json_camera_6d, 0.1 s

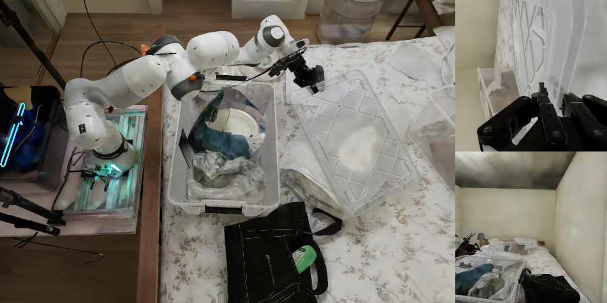R 359 -253 1212, 58 81 11, -30 9 95, 15. Camera 1196, 0 -45 -89
{"arm": {"position": [0.359, -0.253, 1.212], "rotation": [-0.754, 0.586, -0.296, -0.304, 0.088, 0.949], "gripper": 0.015}}

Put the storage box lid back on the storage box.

{"arm": {"position": [0.357, -0.255, 1.207], "rotation": [-0.754, 0.587, -0.294, -0.288, 0.106, 0.952], "gripper": 0.000}}
